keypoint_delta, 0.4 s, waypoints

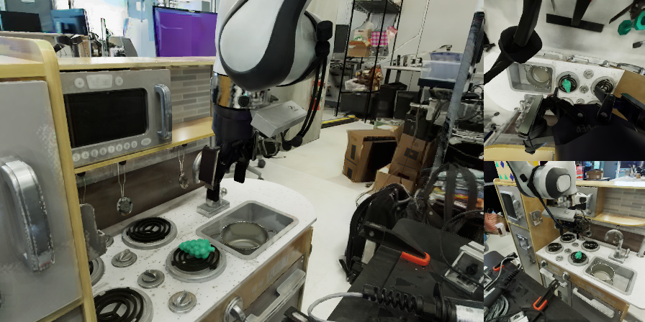R -16 263 540, -6 100 6, -50 2 -87, 88. Camera 467, 2 35 94, 100 -5 0

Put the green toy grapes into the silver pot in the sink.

R465585548493498504505500498
